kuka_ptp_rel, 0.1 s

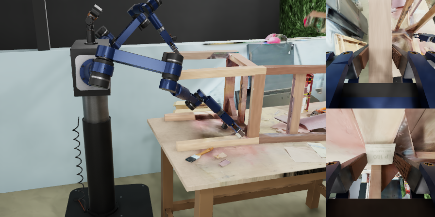R joints -17 74 -59 -142 -44 82, 741 -174 66, 70 6 -71, -8 100 0, 54. L joints -42 36 -103 84 -88 108, 458 214 426, 57 0 -82, 0 -100 0, 41. Torso joints 148. Base. Camera 97 -1853 842, 12 93 -34, 99 -13 0

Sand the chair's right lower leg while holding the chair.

R: PTP_REL {A1 -0.07, A2 0.09, A3 0.13, A4 -0.04, A5 0.06, A6 0.01}
R: GRIP(50.4)
L: GRIP(22.3)
